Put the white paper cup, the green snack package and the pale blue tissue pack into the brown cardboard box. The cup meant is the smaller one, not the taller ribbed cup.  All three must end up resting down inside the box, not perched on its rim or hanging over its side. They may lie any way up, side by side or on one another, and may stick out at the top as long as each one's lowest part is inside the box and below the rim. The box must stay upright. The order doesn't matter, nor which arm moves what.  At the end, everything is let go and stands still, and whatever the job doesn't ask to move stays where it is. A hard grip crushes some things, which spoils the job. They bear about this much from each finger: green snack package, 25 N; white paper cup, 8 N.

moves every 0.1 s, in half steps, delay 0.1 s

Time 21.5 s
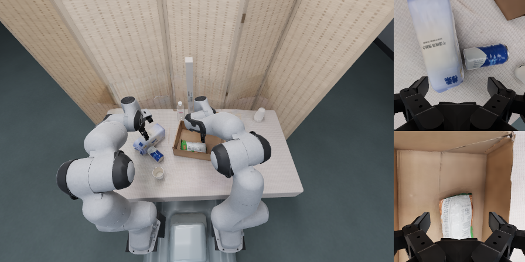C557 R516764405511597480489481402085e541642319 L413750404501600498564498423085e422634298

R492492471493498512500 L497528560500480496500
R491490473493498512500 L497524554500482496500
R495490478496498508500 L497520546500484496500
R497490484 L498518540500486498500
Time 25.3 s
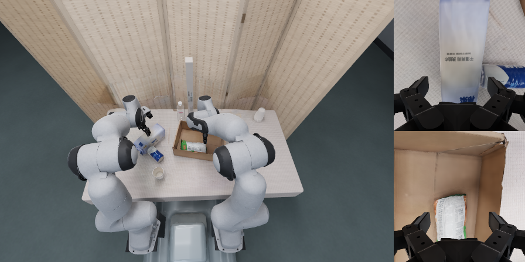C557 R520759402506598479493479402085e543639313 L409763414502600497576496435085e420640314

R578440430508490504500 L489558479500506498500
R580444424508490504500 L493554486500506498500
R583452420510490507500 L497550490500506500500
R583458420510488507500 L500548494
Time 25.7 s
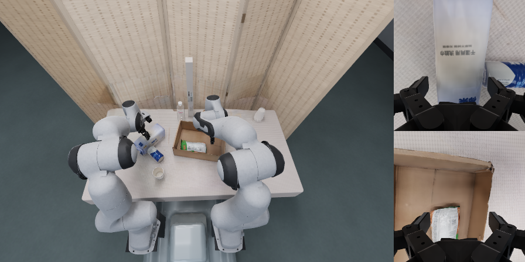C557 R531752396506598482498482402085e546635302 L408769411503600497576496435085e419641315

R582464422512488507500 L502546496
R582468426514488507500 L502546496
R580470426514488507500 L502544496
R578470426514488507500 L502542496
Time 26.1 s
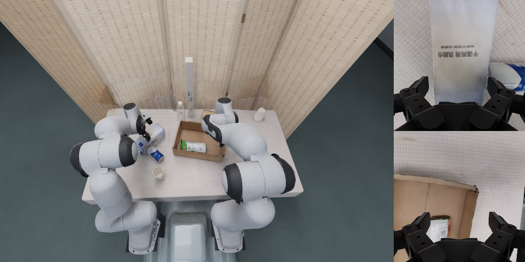C557 R542747389505599484504484401085e548632291 L408774411502600497576496435085e419642318

R578470428514488507500 L502536494
R578470428516488507500 L502532494502506500500
R578470430516488505500 L504524494502506500500
R578472428516488505500 L504524494
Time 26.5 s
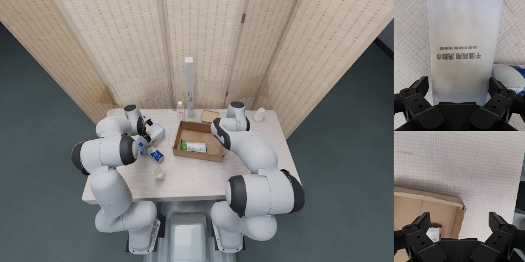C557 R556743381502599489510489401085e550631278 L408777411502600497576497435085e419643319

R578472430514488503500 L504522494
R572476434514488501500 L504522494
R557482445512490499500 L504522494
R549486451510490497500 L504522494
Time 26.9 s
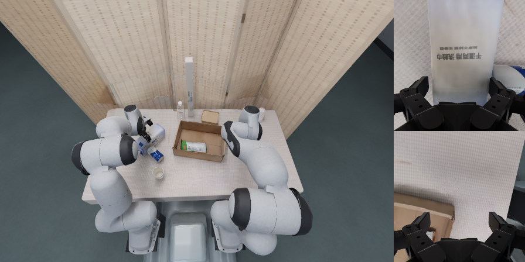C557 R566739375499600493514494401085e551631269 L408777411502600498576497435085e419643319

R542488456510490495500 L504520492
R538492460508492494500 L502518494
R534494464506492494500 L500512496
R530494468506494494500 L498504498
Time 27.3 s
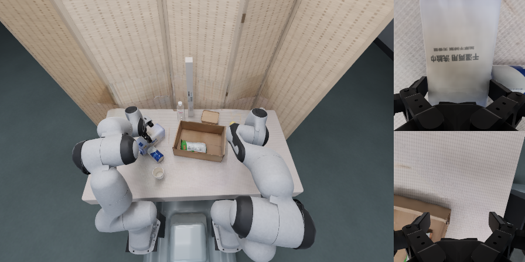C557 R571737371498600497517497401085e551632263 L408780410502600498574497433085e419644320

R528496469506494494500 L498496502
R526496469506494494500 L498492502
R526496467506494494500 L498492502
R522498469504494494500 L498492502
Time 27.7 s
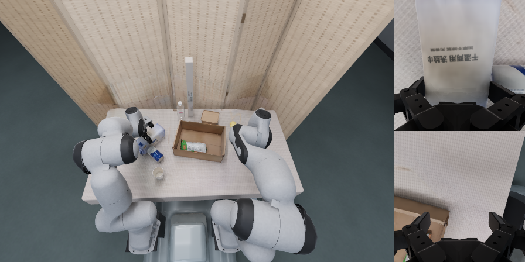C557 R574736370497600498518498402085e551632261 L408780410502600498574497433085e419644321

R522498469504494494500 L498492502
R522498471504494494500 L498492502
R518498473504494494500 L498492502
R513498475504496494500 L498492502
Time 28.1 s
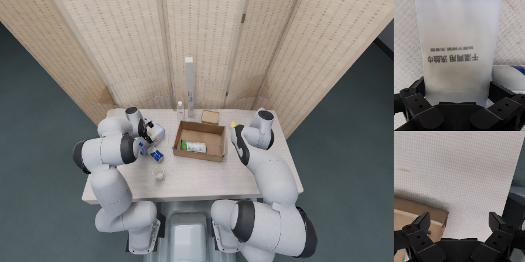C557 R576735369497600499519499402085e551632259 L408780410502600498574497433085e419644321

R511500475504496494500 L498494502
R509500476502496494500 L498494502
R509502476502496492500
R509502476502496492500
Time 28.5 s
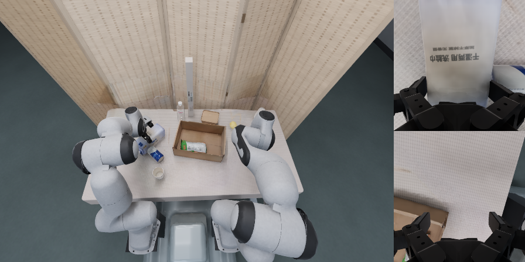C557 R576735368498600499520499402085e551633258 L408779411502600498574497433085e419644320

R507500478502496494500
R503500486
R500498494
hold
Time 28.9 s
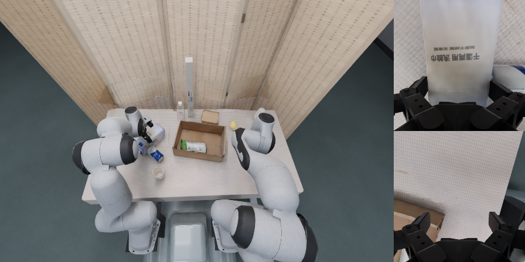C557 R577735365500600499521500402085e550633255 L408779411502600498574497433085e419644320

hold
R502502506
R502502506
R502502504
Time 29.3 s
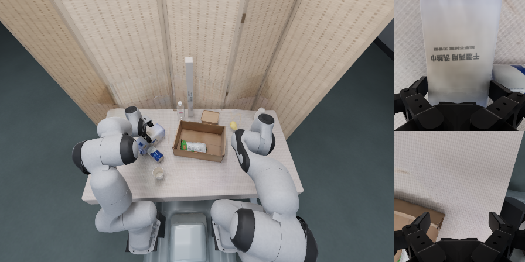C557 R577735365500600501521501402085e550634254 L408779411502600498574497433085e419644320

R502502504
R502504504
R502504504
R502504504
R502504504 L500500498
R502502504 L500496500
R502500504 L500486498
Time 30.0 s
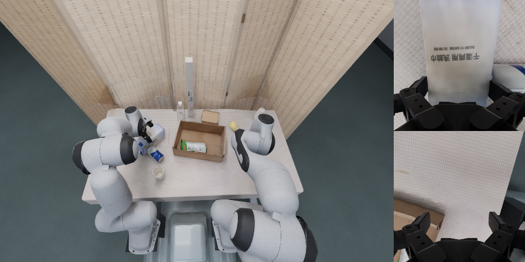C557 R577735365500600500521500402085e550634254 L408779411502600498574497433085e419644320

R502498504 L500476500
R502496504 L502470498
R500498502 L502466498
R500498502 L504474496
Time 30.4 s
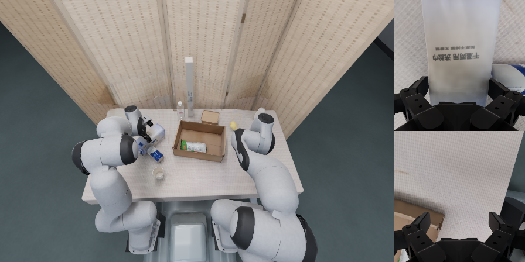C557 R577736365500600500521500402085e550634255 L408777411502600497574496433085e419644320

L504484494
L504498494
L504506494
L504506494
L504512494
L504518496
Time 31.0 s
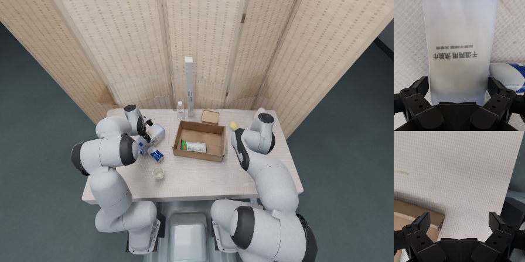C557 R577735366500600500521500402085e550634255 L408776411503600497574496433085e419643319

L504516496
L504516498
L504516500
L504512502
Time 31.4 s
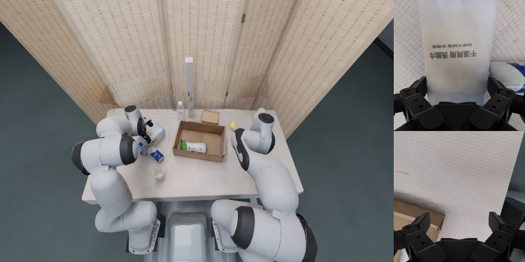C557 R577735366500600500521500402085e550634255 L408778410503600496574495433085e419644320

L504512504
L504508504
L504508504
L504506504
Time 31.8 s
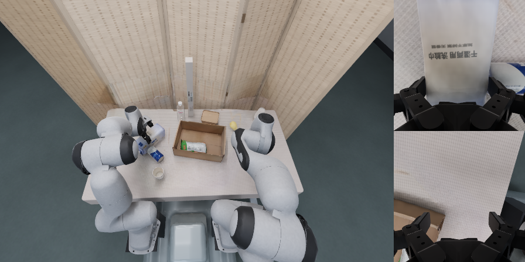C557 R577735366500600500521500402085e550634255 L408779410503600496574495433085e419644320

L504506504
L504506502
L504504502
L504502500
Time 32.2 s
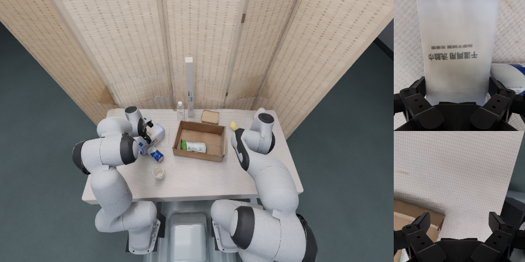C557 R577735366500600500521500402085e550634255 L408779410502600497574496433085e419644320

L502502500
hold
hold
hold
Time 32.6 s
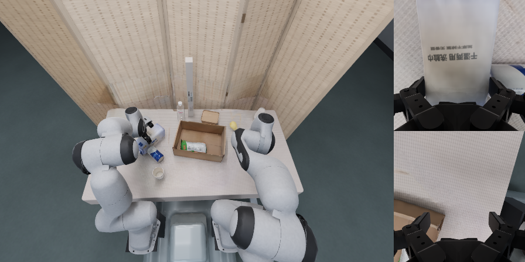C557 R577735365500600500521500402085e550634255 L408780410502600498574497433085e419644320

L502498500498500500475
L502498500498500500475
L500498500498500500475
L500504498498500500486
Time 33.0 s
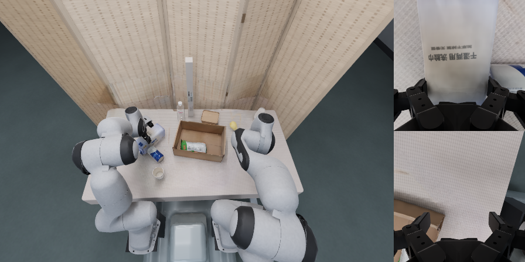C557 R577735365500600500521500402085e550634255 L408779410502600498574497433074e419644320

L500504498498500500485
L500504498498500500485
L500500498
L500498498
L498486500
L498474500
L498450502
L496428502
L496404504
L494386506
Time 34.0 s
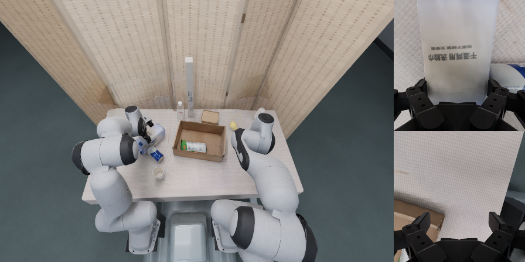C557 R577735365500600500521500402085e550634255 L409777410503600497574496433075e419643319

L494374504
L494372500
L494376498
L492378496
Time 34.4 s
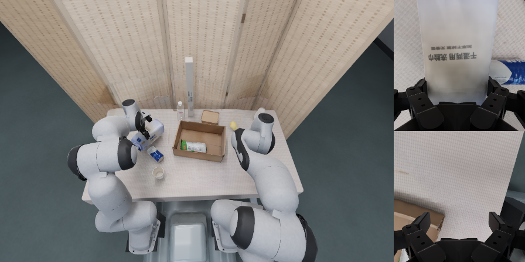C557 R577735365500600500521500402085e550634255 L409764411503600497574496432075e420640313

L492388496
L492396496
L492414498
L492430498
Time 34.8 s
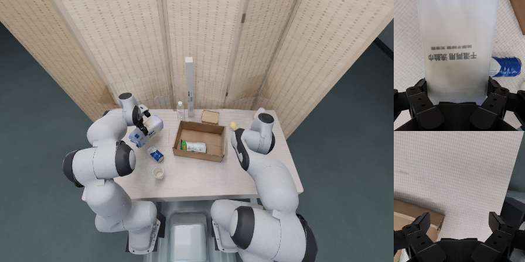C557 R577735365500600500521500402085e550634255 L409750411503600497573496432075e421637306

L492448498
L490462495
L490468495
L490468495
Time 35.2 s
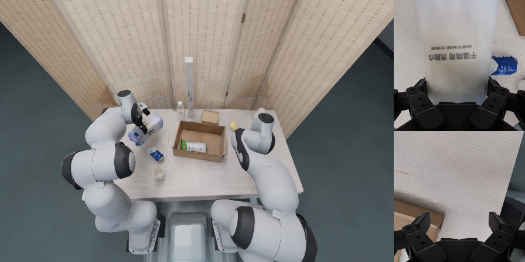C557 R577735365500600500521500402085e550634255 L409748411503600497573496432075e421636305

L492468496
L492468496
L492470496
L494476498
L496486498
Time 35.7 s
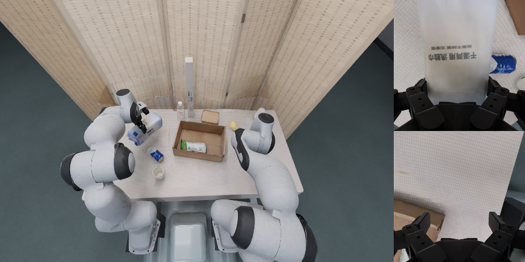C557 R577735365500600500521500402085e550634255 L408744411503600497574496433075e421635303

hold
L500506500
L500508500
L500508500
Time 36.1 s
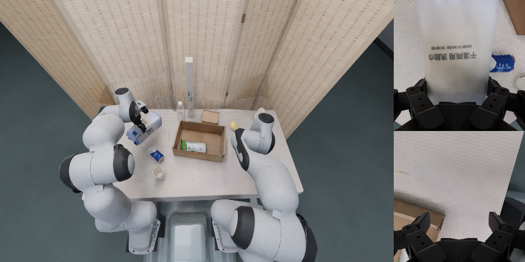C557 R577735365500600500521500402085e550634255 L408743411503600498574496433075e421635302

L498508500
L498508500
L496508500
L498508500
L498506500
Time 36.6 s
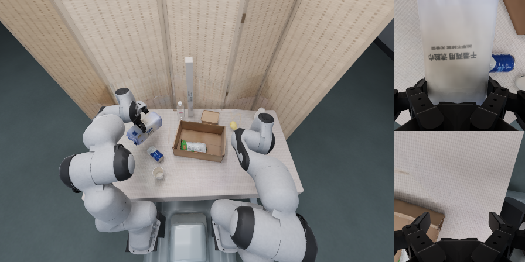C557 R577735365500600500521500402085e550634255 L408744411503600497574496433075e421635302

L500504502
hold
hold
hold
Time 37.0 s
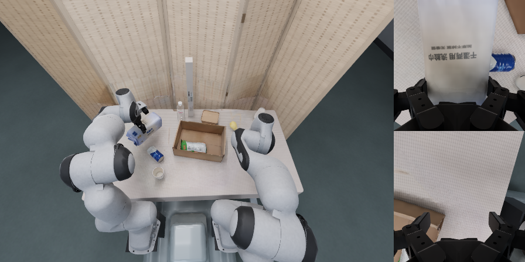C557 R577735365500600500521500402085e550634255 L408744411502600497574496433075e421635303

hold
L504498504
L510500505502502500490
L524500505502506500490
L536500506502510500490
L554500509500516500490
L567500512500522500490
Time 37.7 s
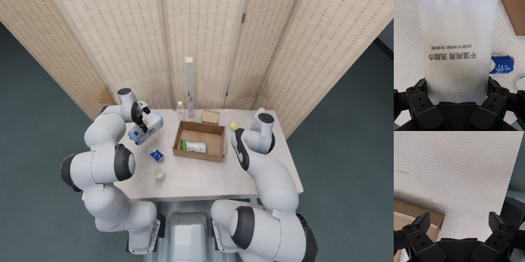C557 R577735365500600500521500402085e550634255 L412744411502600497572497430075e422635303

L581502515500526498490
L589502517500530498490
L591502519500532498490
L591500523500534498490
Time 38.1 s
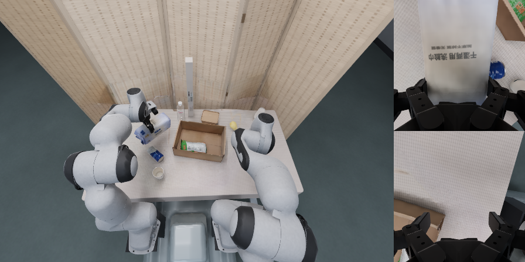C557 R577735365500600500521500402085e550634255 L423744412502600497564497424075e424635303

L591500527500534500490
L590498531500534500490
L590500531500534498490
L590500531500534498490
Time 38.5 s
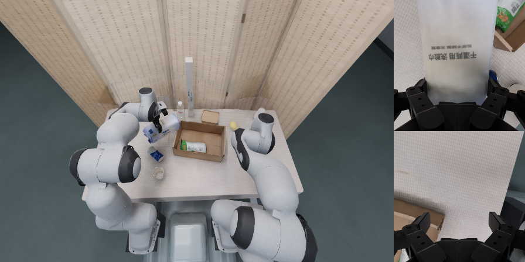C557 R577735365500600500521500402085e550634255 L439745414501600498551498414075e427636305

L591500529498534498490
L591498529498534498490
L591498529498536498490
L591498527498536500490
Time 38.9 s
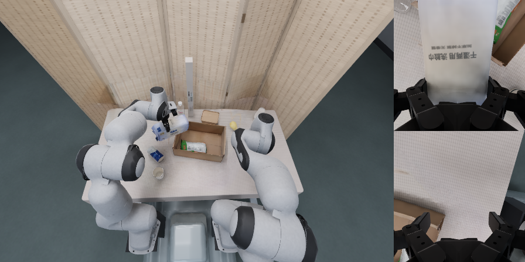C557 R577735365500600500521500402085e550634255 L453745417501600499537498407075e429638309

L591498525496534500490
L593498525496534500490
L593496525494534500490
L593496527494534500490
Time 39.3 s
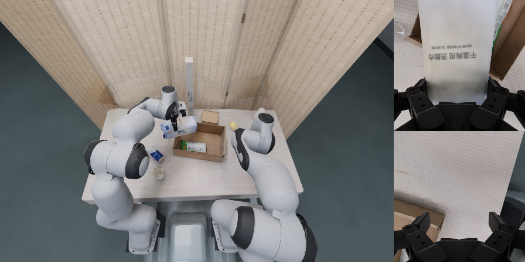C557 R577735365500600500521500402085e550634255 L465745419500600499524499403075e432640312

L593496527494534500490
L595498527496534498490
L595498527496534498490
L595498525494534498490
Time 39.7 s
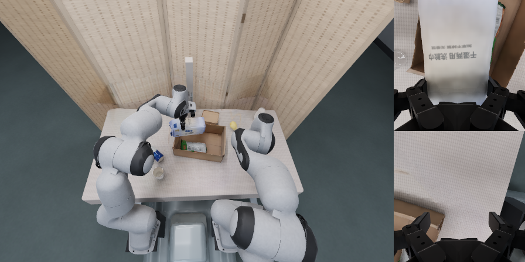C557 R577735365500600500521500402085e550634255 L480745421500600499509499400075e436643317

L591498525494534500490
L591498527494532500490
L581504527494530500490
L571510524494526498490
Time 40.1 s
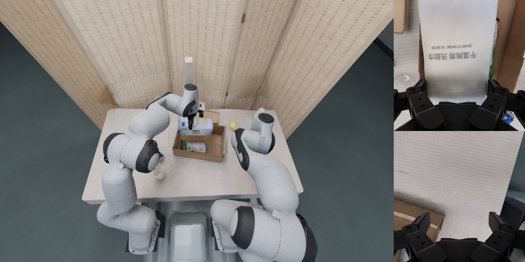C557 R577735365500600500521500402085e550634255 L495746424499600498493498400075e440648323

L553524521494522498490
L539536518496518498490
L523550515496514498490
L515560513496510498490
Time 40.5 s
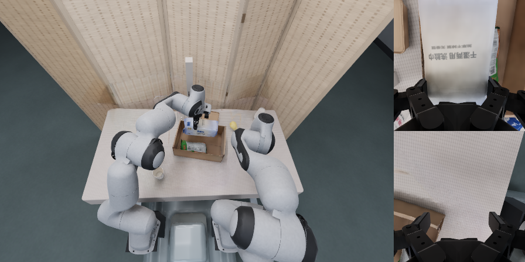C557 R577735365500600500521500402085e550634255 L501750425498600498486497401075e443652327

L511570513498508498490
L507578512498506498490
L507580510498506496490
L506574508
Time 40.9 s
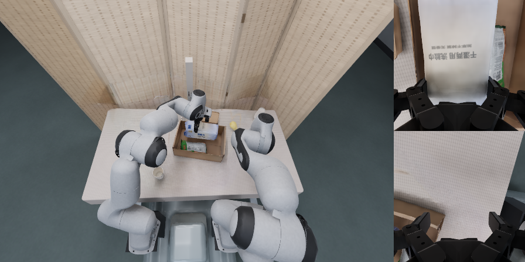C557 R577735365500600500521500402085e550634255 L502763425498600496484496401075e445657332

L502552508
L500540506
L498530506
L500524504
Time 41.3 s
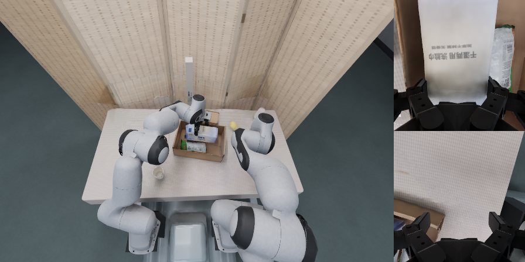C557 R577735365500600500521500402085e550634255 L503772426499600496484496401075e446660335

L500518504
L500516502
L498518502
L498522500
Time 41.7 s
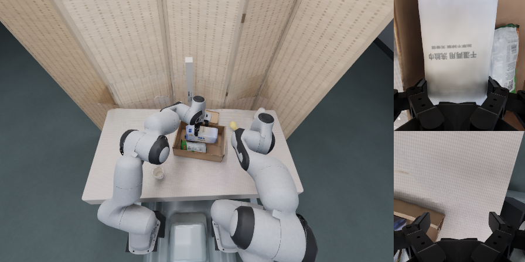C557 R577735365500600500521500402085e550634255 L503774426499600496483496401075e446662336

L498522500
L498524498
L498522500
L498514500
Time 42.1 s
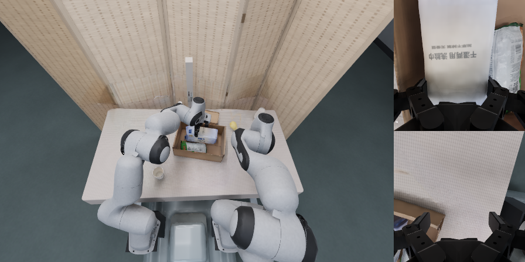C557 R577735365500600500521500402085e550634255 L503776426499600496483496401075e446662337

L498512500
L498510500
L498510500
L498508500
